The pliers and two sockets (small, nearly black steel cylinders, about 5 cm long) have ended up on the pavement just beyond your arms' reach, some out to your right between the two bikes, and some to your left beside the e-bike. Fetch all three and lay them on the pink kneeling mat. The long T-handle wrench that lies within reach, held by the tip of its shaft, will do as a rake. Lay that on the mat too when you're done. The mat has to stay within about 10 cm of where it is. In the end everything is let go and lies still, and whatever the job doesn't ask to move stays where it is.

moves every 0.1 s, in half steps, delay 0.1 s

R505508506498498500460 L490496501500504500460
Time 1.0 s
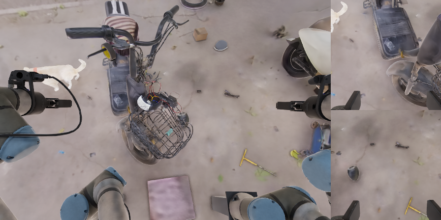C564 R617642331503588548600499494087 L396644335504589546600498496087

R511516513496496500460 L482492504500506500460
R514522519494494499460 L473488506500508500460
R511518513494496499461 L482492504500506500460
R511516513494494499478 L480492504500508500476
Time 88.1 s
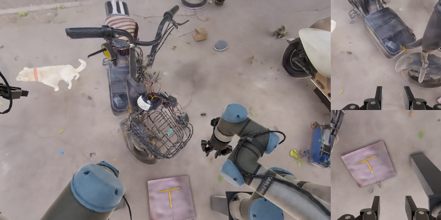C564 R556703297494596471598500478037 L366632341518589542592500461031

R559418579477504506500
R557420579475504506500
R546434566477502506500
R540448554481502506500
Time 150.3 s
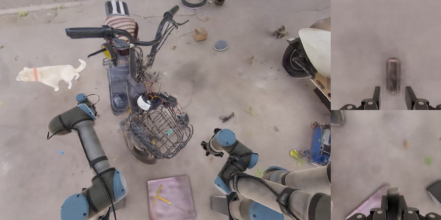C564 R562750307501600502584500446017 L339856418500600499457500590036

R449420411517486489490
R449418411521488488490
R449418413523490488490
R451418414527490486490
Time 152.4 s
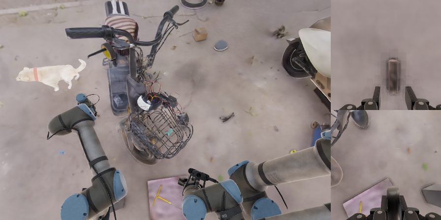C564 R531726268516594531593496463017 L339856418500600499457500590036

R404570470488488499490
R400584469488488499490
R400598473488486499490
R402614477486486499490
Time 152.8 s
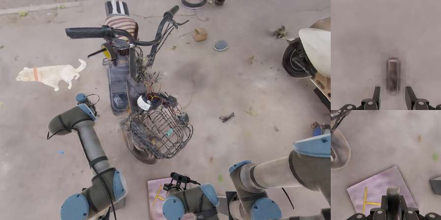C564 R513739262514596525595493470017 L339856418500600499457500590036

R407628480486484501490
R419642485486484501490
R431652488488484503490
R442660495488484503490
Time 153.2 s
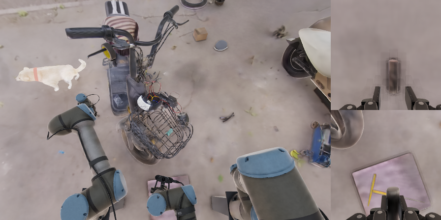C564 R497763259512598518598492481017 L339856418500600499457500590036

R456666498488484503490
R472670502488484503490
R488670503488484503490
R503666506490484505490
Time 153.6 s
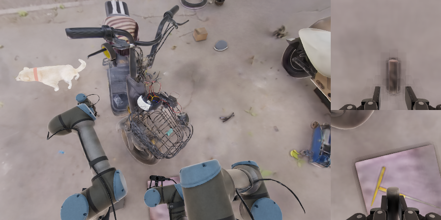C564 R489793259508599511599493491017 L339856418500600499457500590036

R517660510490484505490
R531650509492486505490
R541638510492486503490
R547626508492488503490
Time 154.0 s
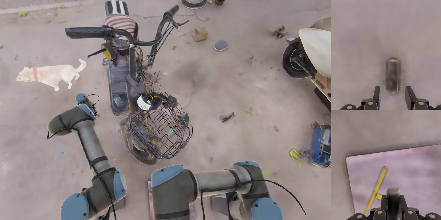C564 R494825260504600505600496502017 L339856418500600499457500590036

R551612508494488503490
R550596506494490503490
R548578506496492504490
R540562503496494504490
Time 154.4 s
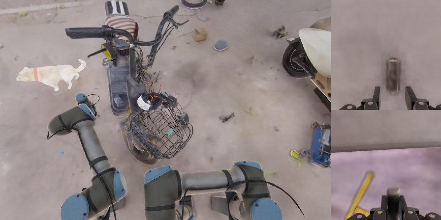C564 R502842262502600502600498509017 L339856418500600499457500590036

R532544503498494504490
R518526502
R508510501
hold
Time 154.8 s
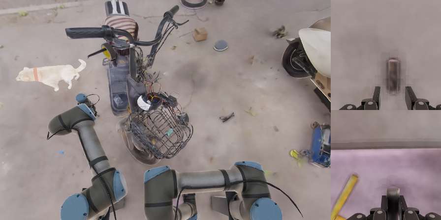C564 R507849262500600500599500512017 L339856418500600499457500590036

hold
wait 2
R500514500
R500526500
R500530500
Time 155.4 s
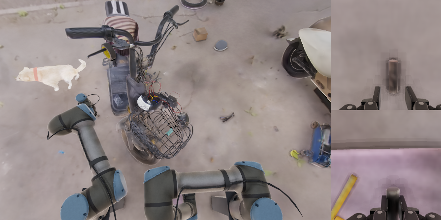C564 R507851262500600500599500512017 L339856418500600499457500590036

R500522500
R498516500
R498512500
R498510500
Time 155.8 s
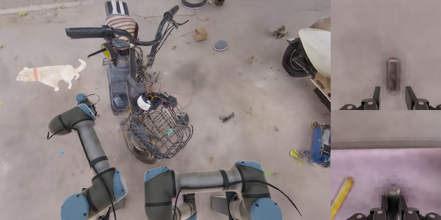C564 R507855262500600500599500512017 L339856418500600499457500590036

R500506500500500500532
R500502500500500500532
R500500500500500500532
R500500500500500500521
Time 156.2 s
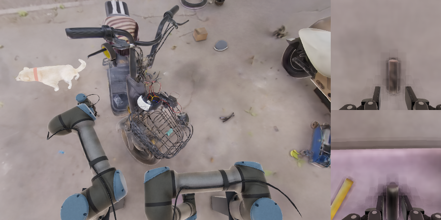C564 R507856262500600500599500512033 L339856418500600499457500590036

R500500500500500500508
hold
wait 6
R500482500
R500464500
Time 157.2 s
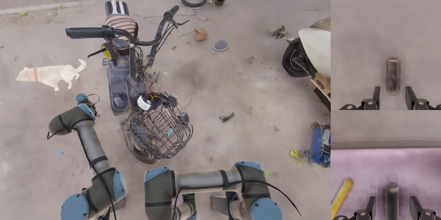C564 R507855262500600500599500512048 L339856418500600499457500590036

R498438500
R498426500
R498430500
R498442500
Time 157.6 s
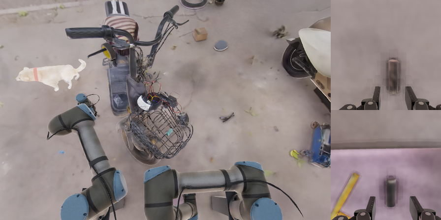C564 R507845262500600500599500512048 L339856418500600499457500590036

R498468500
R500484500
hold
hold
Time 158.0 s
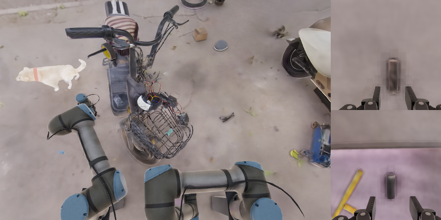C564 R507839262500600500599500512048 L339856418500600499457500590036

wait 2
R510480503500508500500
R519462508502514500500
R539428513502524500500
R549412518502528500500
R562398523498530500500
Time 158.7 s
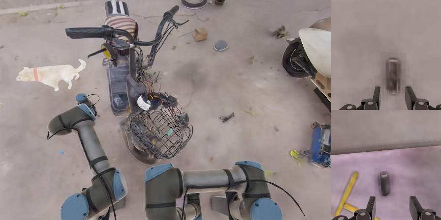C564 R512831264500600501600500502048 L339856418500600499457500590036

R564400526496528500500
R570400530490526501500
R571402532488522503500
R575406537482518504500
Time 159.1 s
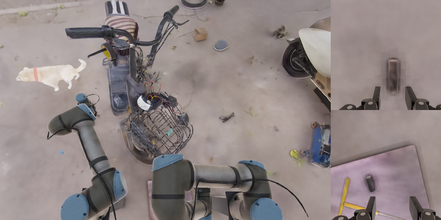C564 R524813268500600497599500484048 L339856418500600499457500590036

R577408539480514504500
R577412543477512506500
R578414545477510506500
R576416551475506508500
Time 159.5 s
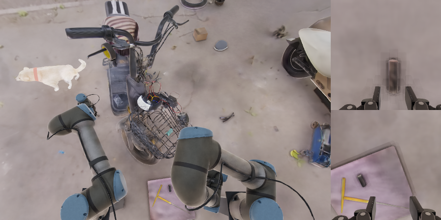C564 R538796276496599484597500475048 L339856418500600499457500590036

R576416555473504508500
R573416558473502508500
R571418562475500508500
R566418568477500506500
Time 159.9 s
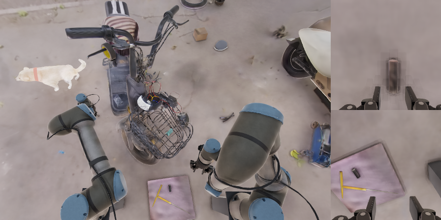C564 R553781285492594468596500473048 L339856418500600499457500590036

R564418570479500506500
R558420571484500505500
R556420573485500507500
R543434562490500503500
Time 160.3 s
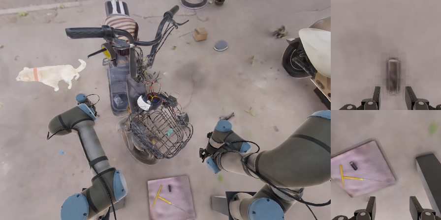C564 R564766298488589456596499473048 L339856418500600499457500590036

R534448549492500503500
R518474526
R507490513
R500500500
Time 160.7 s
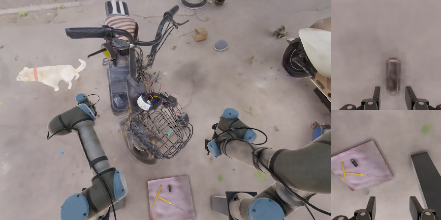C564 R570758305487587452596500473048 L339856418500600499457500590036

hold
R499504510
R499512540504506498500
R497528586506512495500
R501546633511518493500
R509566671513524491500
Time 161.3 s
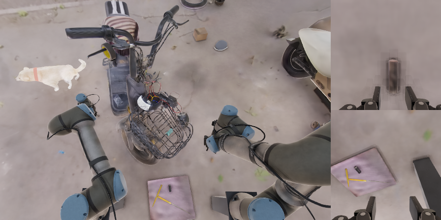C564 R569761315486588455595499469048 L339856418500600499457500590036

R527586699515528489500
R547610719517534487500
R575632729517536485500
R601654727519540484500
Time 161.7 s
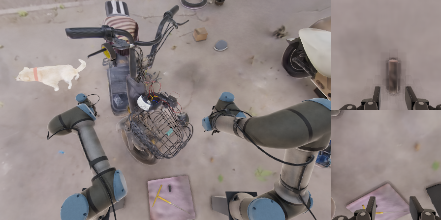C564 R575777352485593467588497452048 L339856418500600499457500590036

R628670718519542484500
R650684694519544484500
R668690667517544483500
R677690636517542483500
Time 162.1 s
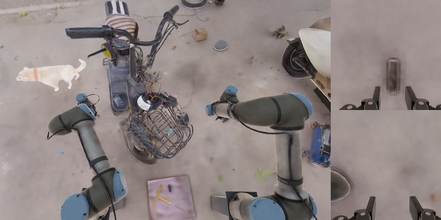C564 R598808391488598483571496430048 L339856418500600499457500590036

R678684604515540483500
R671670571515538485500
R653652543511534487500
R631626521511528489500
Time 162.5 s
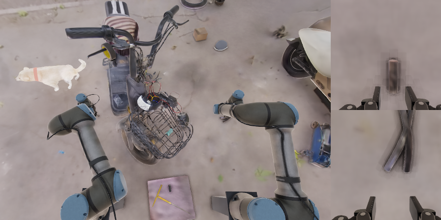C564 R630840409495600495551498414048 L339856418500600499457500590036

R597594510507520493500
R560558503504512494500
R526526500
R506510497
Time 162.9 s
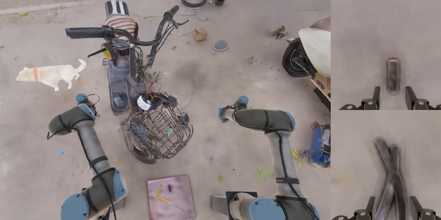C564 R646856412500600500540500409048 L339856418500600499457500590036

hold
hold
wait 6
R510506503500498500500
R519510508500496500500
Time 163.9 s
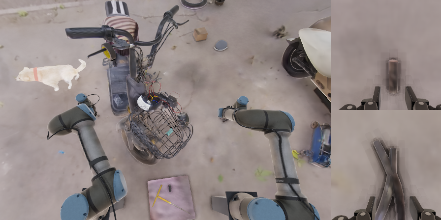C564 R647857411500600500540500408048 L339856418500600499457500590036

R527516508500494500500
R522512506
R516518503
R510524503
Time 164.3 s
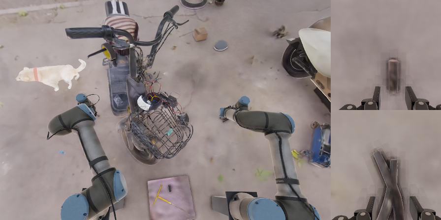C564 R651859413500600500542500409048 L339856418500600499457500590036

R510530505
R506520503
R504512500
R500506498
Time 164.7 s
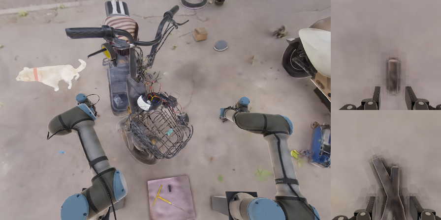C564 R652863414500600500542500409048 L339856418500600499457500590036

R500506498
R498504498500498500460
R498502498500498500460
R500500500500498500460
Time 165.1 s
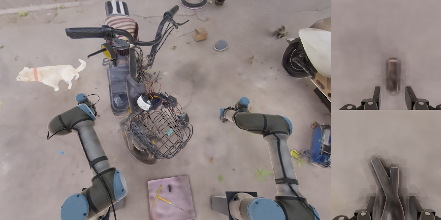C564 R652864414500600500543500410039 L339856418500600499457500590036

R500500498498500500469
R498500498498500500474
R498500498500500500474
R498500500500500500474
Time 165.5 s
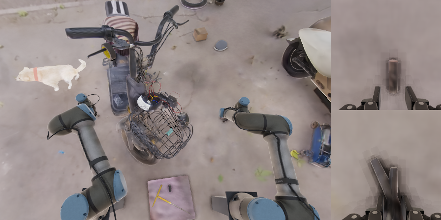C564 R652864414500600500543500410026 L339856418500600499457500590036

hold
hold
hold
hold
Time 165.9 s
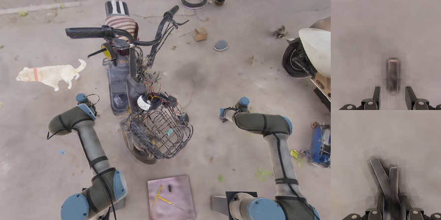C564 R652864413500600500543500410026 L339856418500600499457500590036

R500486500
R500470500
R500448500
R501432506
R501436506
R501446506
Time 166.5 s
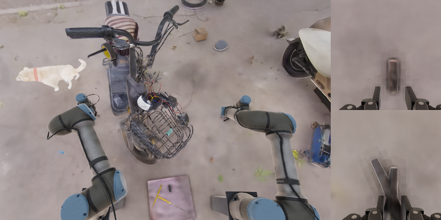C564 R652854413500600499543499410026 L339856418500600499457500590036

R500470502
R500484502
R500494504
R502494504
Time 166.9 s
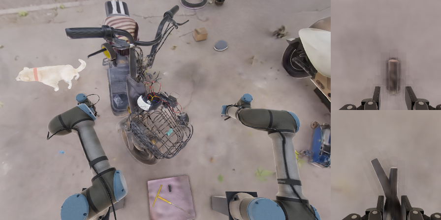C564 R652851413500600499543499410026 L339856418500600499457500590036

R502494504
R502496504
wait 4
R494500497500498500490
R479498492500494502490
R453494484500490502490
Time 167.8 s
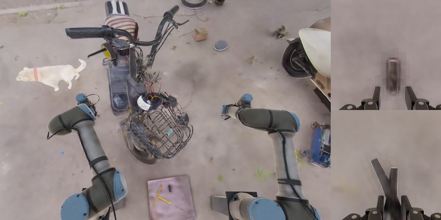C564 R652850413500600500544500410026 L339856418500600499457500590036

R426490474500484502490
R403486462498478500490
R388482448498474502490
R375476433498470502490
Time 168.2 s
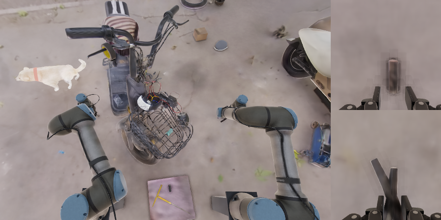C564 R638848408499600499553499415026 L339856418500600499457500590036

R367470414498468504490
R362462398496464502490
R364456382496462502490
R369448368496458502490
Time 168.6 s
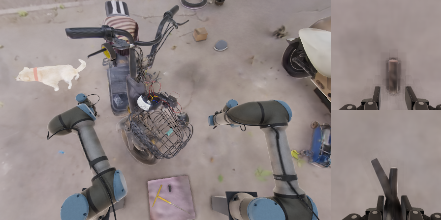C564 R614842392498600496570499428026 L339856418500600499457500590036

R380442353496458504490
R391434342496458504490
R406428333498458504490
R422424329496458502490
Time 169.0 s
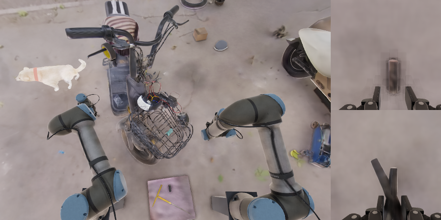C564 R593832364498600493586499449026 L339856418500600499457500590036

R440420330496458502490
R458418336496460502490
R474418341496462502490
R487418352496464502490
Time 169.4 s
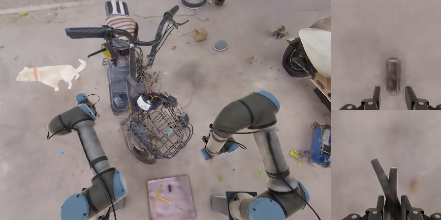C564 R582817334499600490596499473026 L339856418500600499457500590036

R496422365496468502490
R504428382498472502490
R511438399498476502490
R513450421498480502490
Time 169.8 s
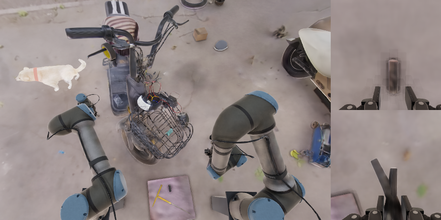C564 R582803310500599488600499493026 L339856418500600499457500590036

R511462443498484502490
R507476464500490500490
R503490484
R500498496
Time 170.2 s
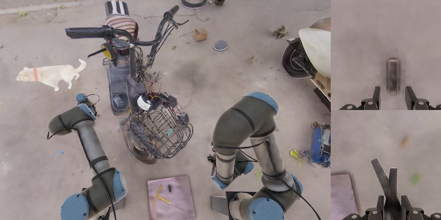C564 R583796300500599487600500502026 L339856418500600499457500590036

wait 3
R494504499
R474516502
R441536505502498498490
R408554500504496496490
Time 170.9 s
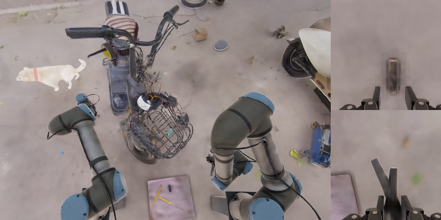C564 R580798300500599488600500502026 L339856418500600499457500590036

R382572490506496495490
R366584472506496497490
R358598452508494497490
R360606428508494499490
